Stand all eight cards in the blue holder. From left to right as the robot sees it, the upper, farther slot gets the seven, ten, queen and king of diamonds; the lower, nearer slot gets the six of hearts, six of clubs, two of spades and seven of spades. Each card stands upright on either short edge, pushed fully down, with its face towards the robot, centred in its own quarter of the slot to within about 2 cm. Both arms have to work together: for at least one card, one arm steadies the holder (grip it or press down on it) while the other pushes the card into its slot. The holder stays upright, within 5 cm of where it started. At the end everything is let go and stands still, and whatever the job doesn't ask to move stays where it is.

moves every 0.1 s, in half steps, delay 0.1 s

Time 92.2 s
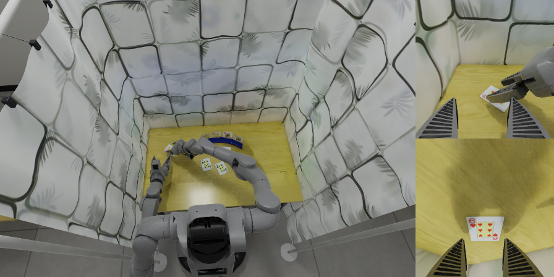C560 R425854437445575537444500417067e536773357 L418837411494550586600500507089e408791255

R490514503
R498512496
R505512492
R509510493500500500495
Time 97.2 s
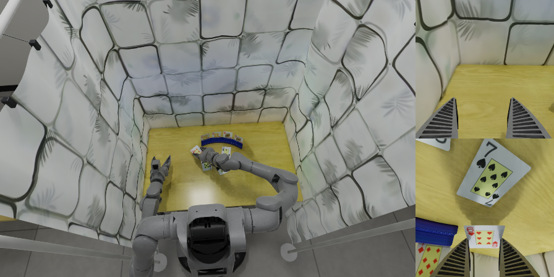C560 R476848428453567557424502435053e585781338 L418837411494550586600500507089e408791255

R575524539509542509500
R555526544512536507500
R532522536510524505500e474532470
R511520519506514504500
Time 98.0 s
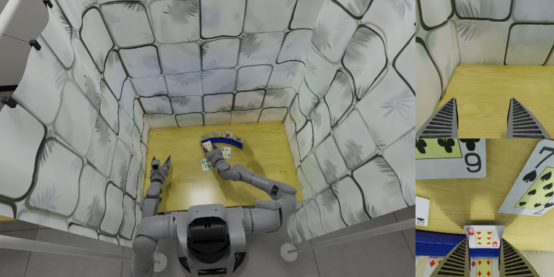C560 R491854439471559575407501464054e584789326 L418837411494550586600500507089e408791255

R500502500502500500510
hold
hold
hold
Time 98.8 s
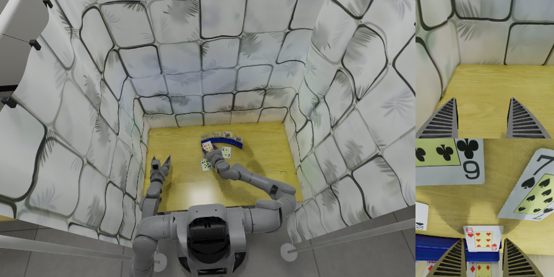C560 R491856438472563572407501464068e582789327 L418837411494550586600500507089e408791255

R499500512484502493500
R499500510490502495500
R499496510
R502498504
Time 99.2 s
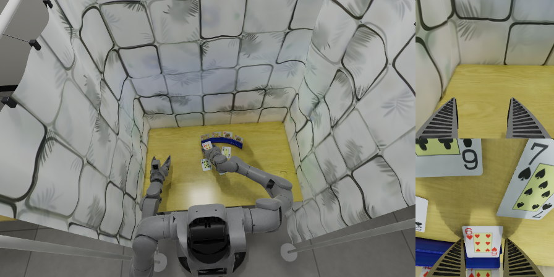C560 R490857439475570567407501464069e578788333 L418837411494550586600500507089e408791255

R500498504
R500498504500500500481
R500498502500500500481
R500498500500500500491
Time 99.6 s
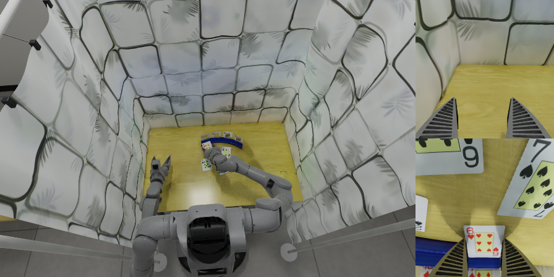C560 R490857439475570567407501464060e578788334 L418837411494550586600500507089e408791255

R500498500500500500491
R500498502500500500491
R502500502
hold
R500494498
R500490496
R505478490499510514490
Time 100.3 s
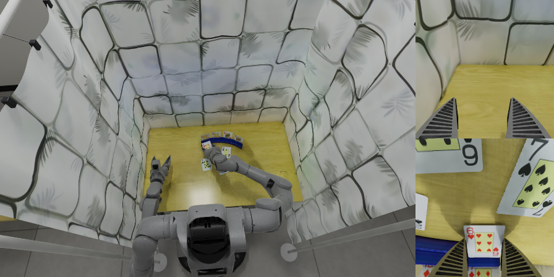C560 R490856439475570567407501464060e578788333 L418837411494550586600500507089e408791255

R507470486496520526490
R512480479491534543490
R514486477488542555490
R516498473486542561490
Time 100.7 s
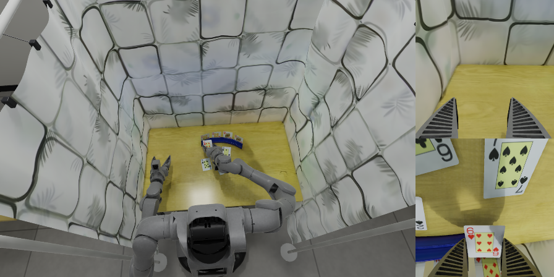C560 R492849438471566570404477482060e582790326 L418837411494550586600500507089e408791255

R512502473484540563490
R512504477484538561490
R509504481484536559490
R507502482484534559490e479524424
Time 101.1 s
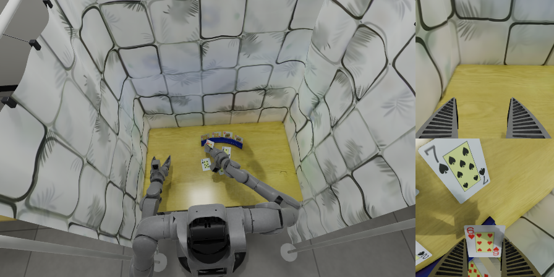C560 R494846436463558573423437511060e583795311 L418837411494550586600500507089e408791255

R505502486484532559490e473522426
R501508484482530559490
R503506488482530557490
R503502492482530559490
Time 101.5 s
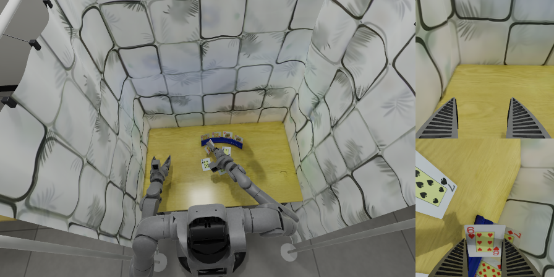C560 R495845435456548576462414533060e579798298 L418837411494550586600500507089e408791255

R500502494482530563490
R498504498479530565490
R496504500475532566490
R492500505473534564490
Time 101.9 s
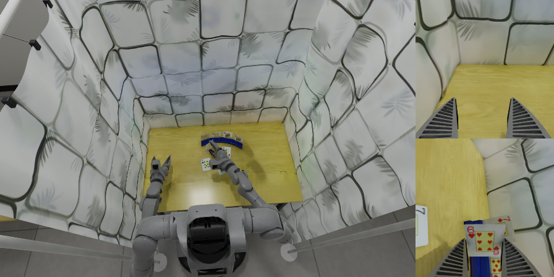C560 R495843435453538580512413548060e569801289 L418837411494550586600500507089e408791255

R487500507472536562490
R487500513468538558490
R485502517466540552490
R480500521465542548490
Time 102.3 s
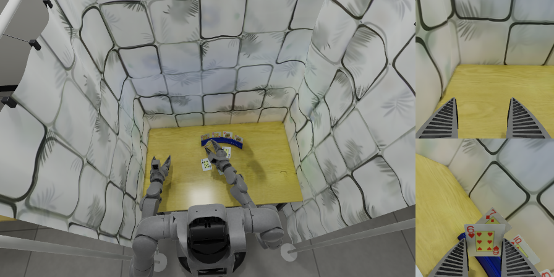C560 R492843438459536584558440554060e552803285 L418837411494550586600500507089e408791255

R480500523465544544490
R482498525469540536490
R480500523474534532490
R485504517482524523490
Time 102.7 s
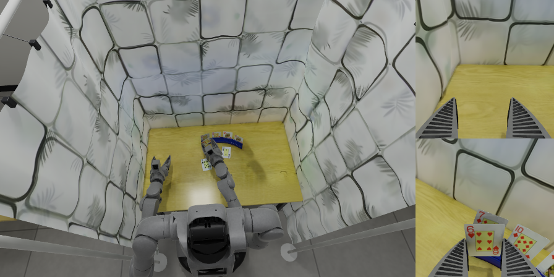C560 R489843442472545585586472543060e531800286 L418837411494550586600500507089e408791255

R487506511489516513490
R496506504494508506490e499500512
Re514506507
hold
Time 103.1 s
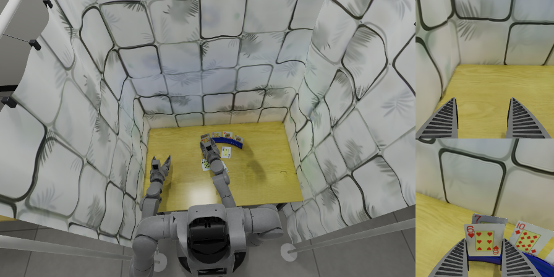C560 R488844444476549584592483536060e523798290 L418837411494550586600500507089e408791255

R496500498
R496500498
R496500498
R496500498
hold
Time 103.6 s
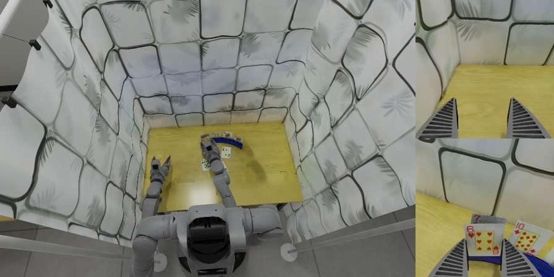C560 R488844444476549584592482536060e524798290 L418837411494550586600500507089e408791255

hold
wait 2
R497500508
R495498516502502500490
R497500514
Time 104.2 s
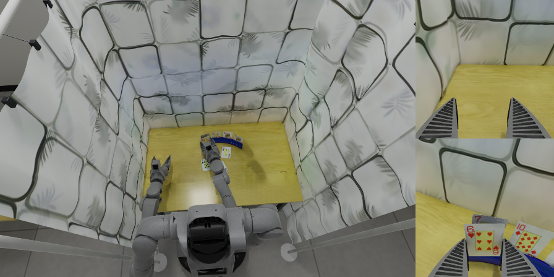C560 R487844445477549584592482536060e524798291 L418837411494550586600500507089e408791255

R495500508e519508511
R500500506e525510510
R506504504
R502506502
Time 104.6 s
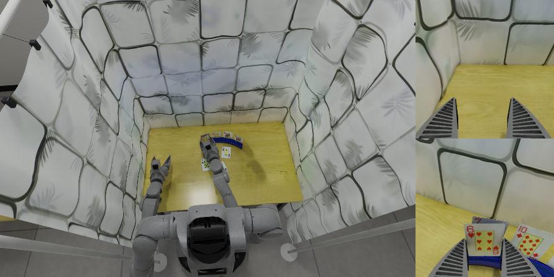C560 R487844446477549584592482535060e526799293 L418837411494550586600500507089e408791255

R498508500
R498506500
R500506500e518506505
R500510500e522508506
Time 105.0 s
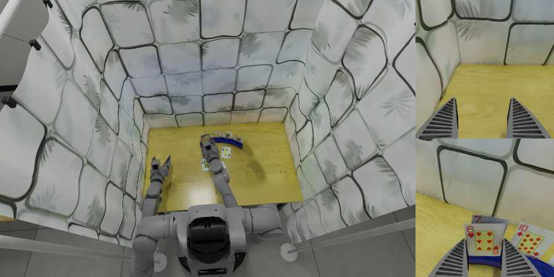C560 R487846446477549584592482535060e527799293 L418837411494550586600500507089e408791255

R504512502
R502512502
R498508502
R500506502497500510490
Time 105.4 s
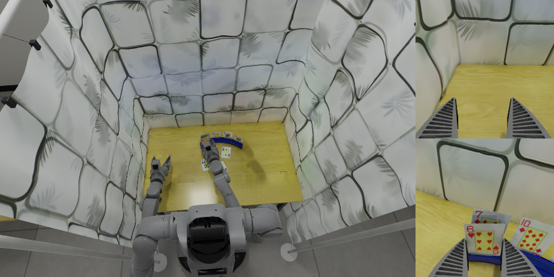C560 R487848446477549584592482535060e529800293 L418837411494550586600500507089e408791255

R500506502495500518490
R504506502493500520490
R500506500493500520490e510504507
R502506500495502514490e512504505
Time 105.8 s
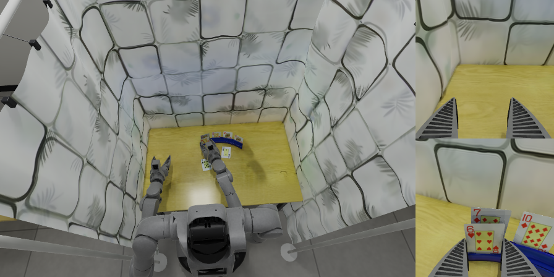C560 R485850446471550582593494537060e529800294 L418837411494550586600500507089e408791255

R510504505498502506490
R510502505
R508502505
R506502502
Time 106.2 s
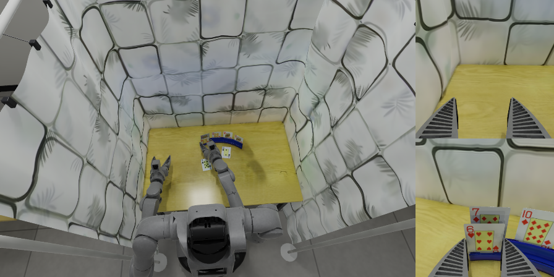C560 R485850446469550581593499536060e531801295 L418837411494550586600500507089e408791255

R506500502
R506500502
R504500502
hold
hold
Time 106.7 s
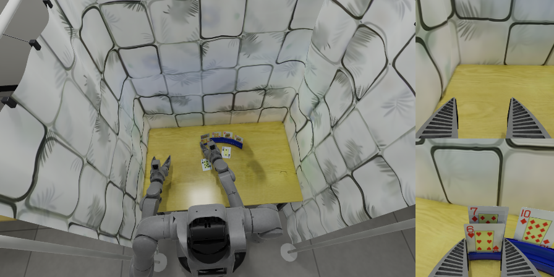C560 R486850446469550581593500536060e531801295 L418837411494550586600500507089e408791255

hold
hold
R500500500500500500514
R500500500500500500505
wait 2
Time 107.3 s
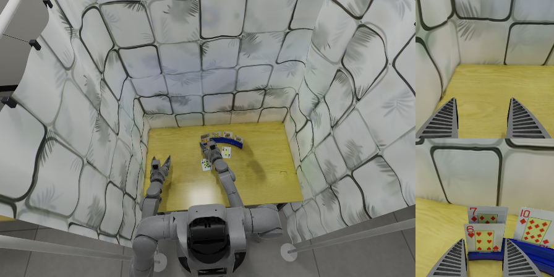C560 R486850446469550581593500536065e531801295 L418837411494550586600500507089e408791255

hold
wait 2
R502498496502498498500
R505496492502496494500
R508492478505492488500
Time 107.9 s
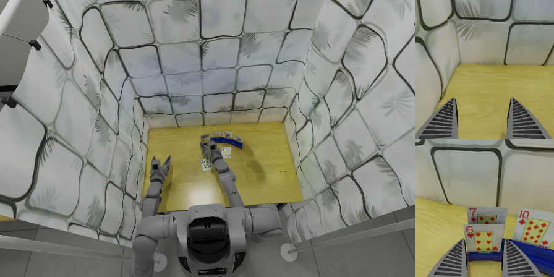C560 R487850446469549581593499537064e532801294 L418837411494550586600500507089e408791255

R509490465505490482500
R523488462520478467500
R533484462535464454500
R542490469540458445500
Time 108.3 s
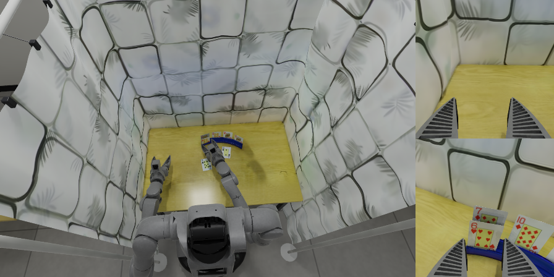C560 R490846441467545583586479546064e543803290 L418837411494550586600500507089e408791255

R544494475542456441500
R544498479539456437500
R542504479535456432500
R539500485529456428500
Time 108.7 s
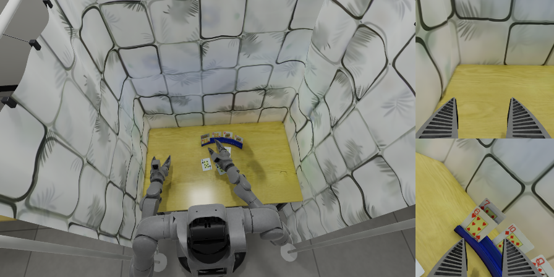C560 R499844437458537583551434555064e569801289 L418837411494550586600500507089e408791255

R539500489525456426500
R539498491522456421500
R539500491518456419500
R538498495518458419500
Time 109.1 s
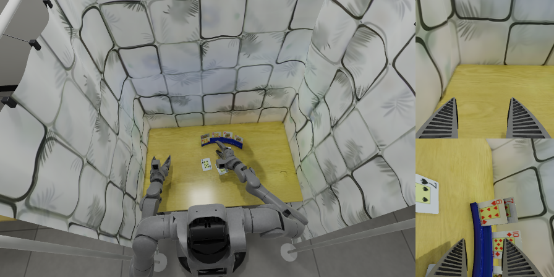C560 R507845434456548576490414549064e590793297 L418837411494550586600500507089e408791255

R538500497516458417500
R536502497516462417500
R536498501516464417500
R530504496514472417500
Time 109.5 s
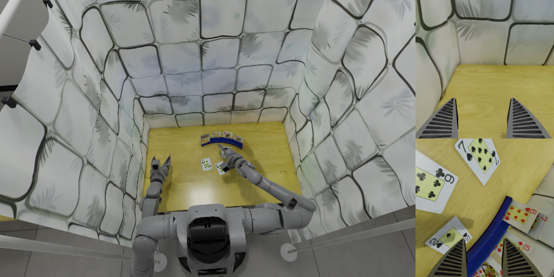C560 R516847432469565570430435530064e599785309 L418837411494550586600500507089e408791255

R528506500516476415500
R512510499509482428500
R508510503506488438500
R500508506505494456500
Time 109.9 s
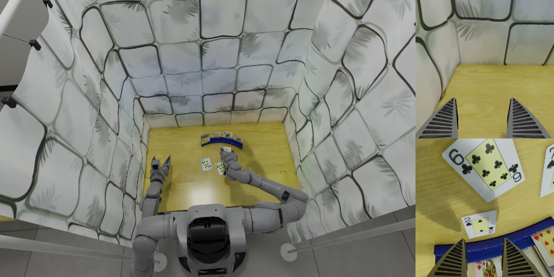C560 R523851430495570571404478515064e594786318 L418837411494550586600500507089e408791255

R490508505502496474500e453524517
R490504503501496490500
R492502499
hold
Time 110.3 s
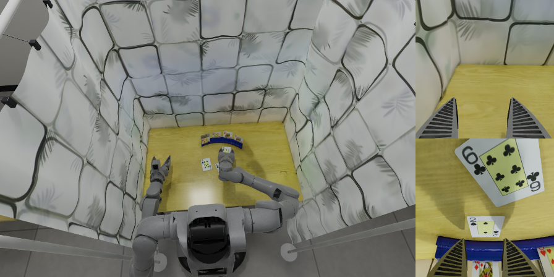C560 R523852431509568572401500512064e586790322 L418837411494550586600500507089e408791255

hold
hold
R497508510
R497518518
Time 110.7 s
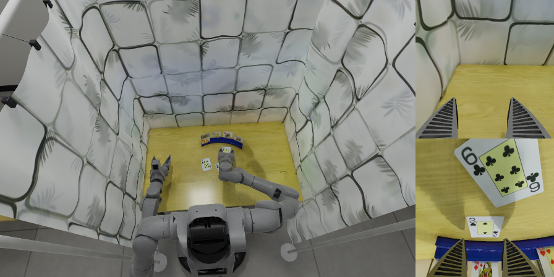C560 R523853431508568573401500511064e586790322 L418837411494550586600500507089e408791255

R497520514
R496518504
R494516494
R495514486e489512483
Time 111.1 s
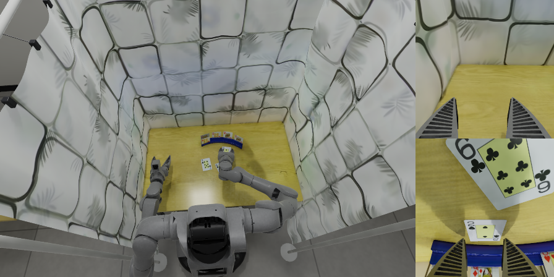C560 R523856434508568573401500511064e584791322 L418837411494550586600500507089e408791255

R495514484e489514481
R495514484
R495508490498500500494
R497506492498500500494
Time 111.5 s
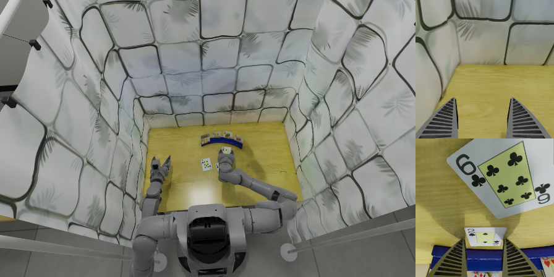C560 R523858432509568573401500511062e583792319 L418837411494550586600500507089e408791255

R497506492498500500486
R498506494498500500488e495506492
R498506494498500500494
R499508492500500500494
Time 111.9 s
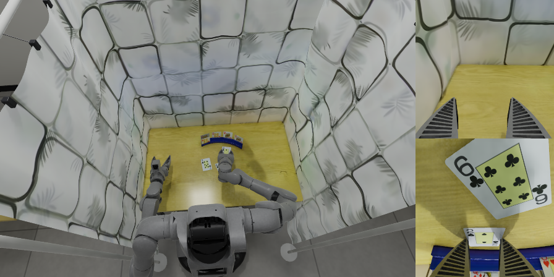C560 R523858431509568573401500512053e583793319 L418837411494550586600500507089e408791255

R498506494500500500494
R498506494498500500504
R498506494
R498502494
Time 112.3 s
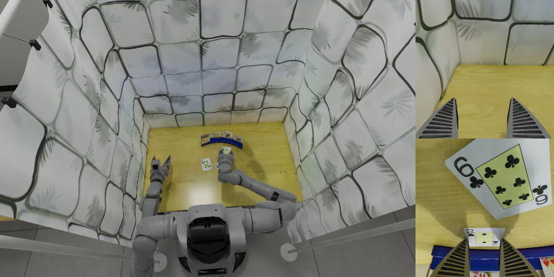C560 R523858431509568573401500512053e583793318 L418837411494550586600500507089e408791255

R498500494
R498494494
R498488494
R498480498
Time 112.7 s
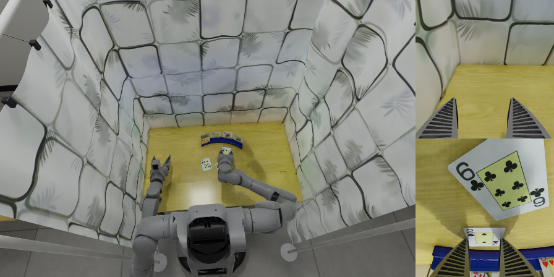C560 R522857430509568572401501511053e583793318 L418837411494550586600500507089e408791255

R500474500e495506492
R500478500e493508489
R495492490
R498494496
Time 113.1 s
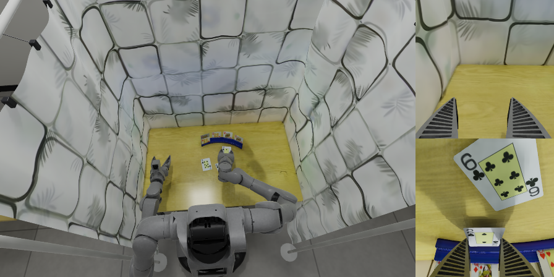C560 R522853430509569572401501511053e582793318 L418837411494550586600500507089e408791255

R500496500
hold
hold
hold
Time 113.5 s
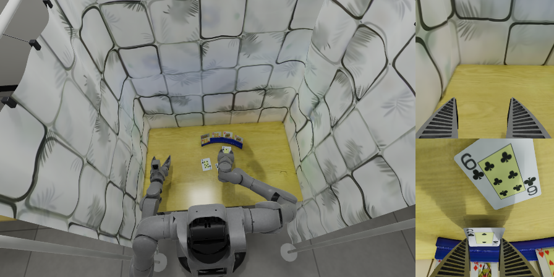C560 R522853430509568572401501511053e582793317 L418837411494550586600500507089e408791255

hold
R492496503504494500500
R485494507508490499500
R470496524518484497500
R451500537524480500500
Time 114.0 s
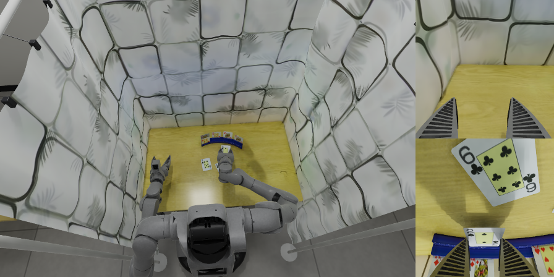C560 R520851432505565576400501506053e583794317 L418837411494550586600500507089e408791255

R461504539522494500500
R473502540518508499500e435532487
R480504531512508501500e441528486
R487516513506504502500
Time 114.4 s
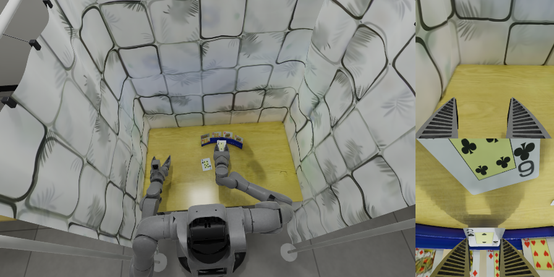C560 R514851440504553585400501504053e577796315 L418837411494550586600500507089e408791255

R496510506
R498504502
R496502500502500500514
R496502500502500500514e485508487
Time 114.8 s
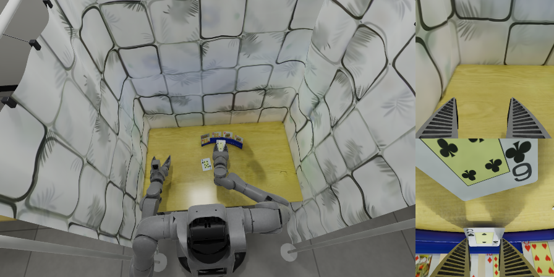C560 R513853441505551586400501506054e573798313 L418837411494550586600500507089e408791255

R494502500500500500510e487508487
R496504496
hold
hold
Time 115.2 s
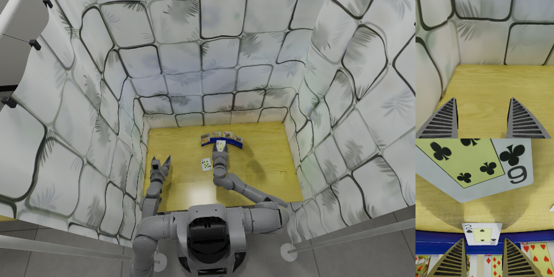C560 R513853441505551586400501506065e572799313 L418837411494550586600500507089e408791255

hold
R504506504484500501505
R506512506468500502505
R503502514470500502500
R495500512474498502500
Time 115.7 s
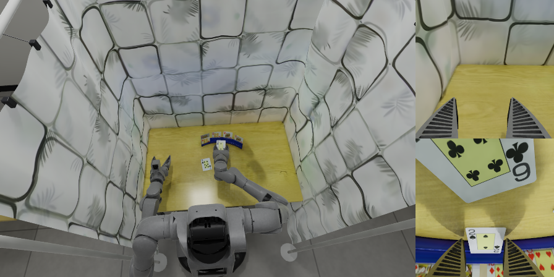C560 R514856441505562579400501506069e571798316 L418837411494550586600500507089e408791255

R497502510486498501500e474500522
R499498510e478506500
R494508496
R496506498
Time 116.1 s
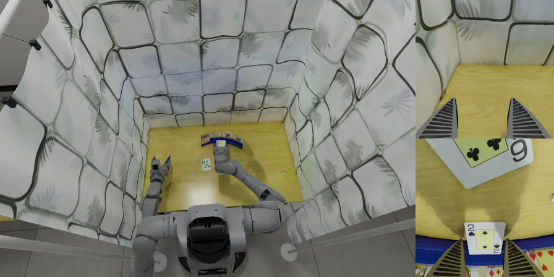C560 R514856443504570571400500505069e568798321 L418837411494550586600500507089e408791255

R500500502500500500481
R500500502500500500481
R500500502500500500491
R500500502500500500492
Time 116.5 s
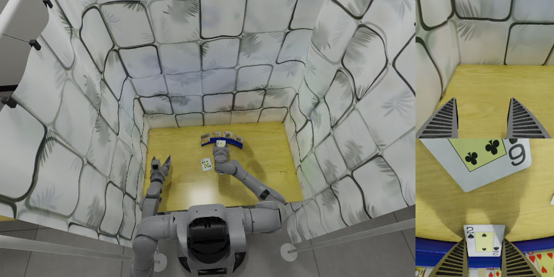C560 R514857442504570571400500505060e567798321 L418837411494550586600500507089e408791255

R500498502500500500492
hold
hold
R500494498
R500490496
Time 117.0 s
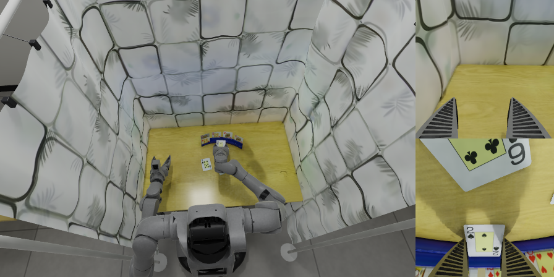C560 R513857443504570571400500505060e567798321 L418837411494550586600500507089e408791255

R501478490501510510490
R503470482503520520490e481516459
R500476478507536539490e465526433
R496488474508546551490
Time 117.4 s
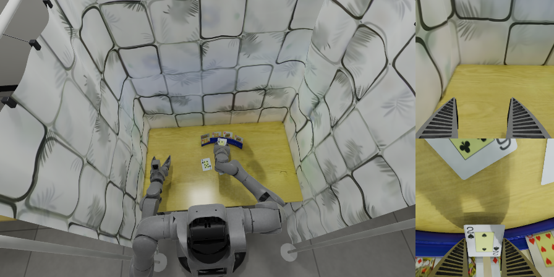C560 R515850442505568573402490516060e564799317 L418837411494550586600500507089e408791255

R496496476508550555490
R499496482508550553490
R499500484510552553490
R501500488510552553490e403502431
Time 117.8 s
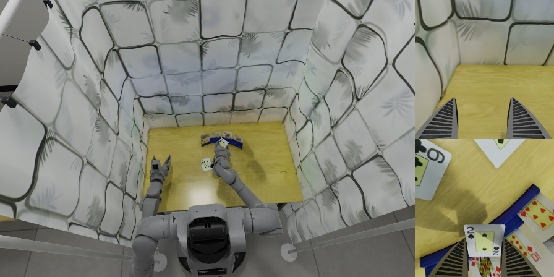C560 R516848440507564576424454545059e554803303 L418837411494550586600500507089e408791255

R503502488508554551490e392494440
R497506484508554551490
R499502490511554549490
R504502494511554545490
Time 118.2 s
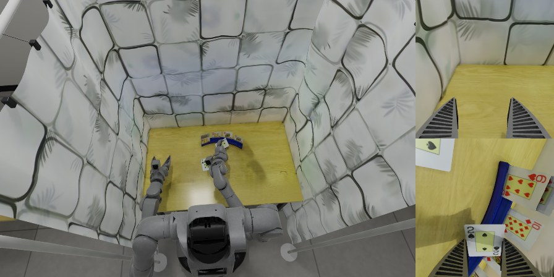C560 R517847438514561578466429562059e535802293 L418837411494550586600500507089e408791255

R504500496511550543490
R504500496513548539490
R500502494511546537490e454478521
R498504494510542535490e468482530
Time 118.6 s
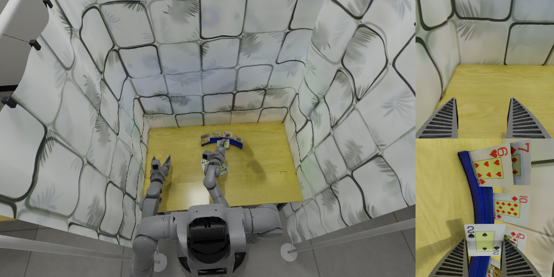C560 R519847438524559577509420559059e519796292 L418837411494550586600500507089e408791255

R504492506514538529490
R500494504512536527490
R500498500510536527490e470480532
R498498502512534527490e478482531
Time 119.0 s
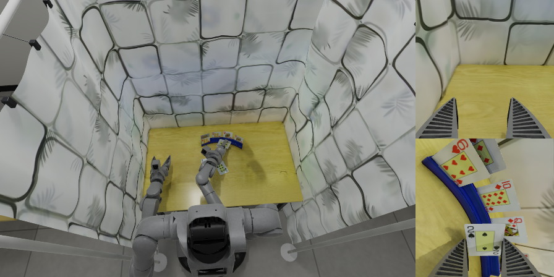C560 R519847438533559574541420545059e511791297 L418837411494550586600500507089e408791255

R504490506515530521490
R504494502513528521490
R500498502512528523490
R506494504513528521490
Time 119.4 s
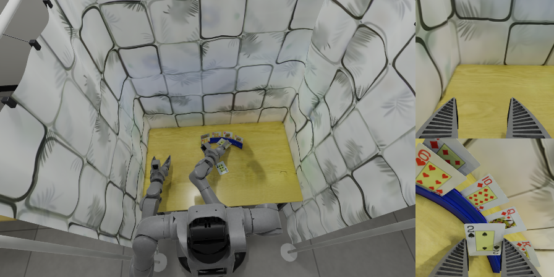C560 R520847439539557572561425526059e507788302 L418837411494550586600500507089e408791255

R508490507515526521490
R510490507515524521490
R507490511518524523490
R505490514522526528490
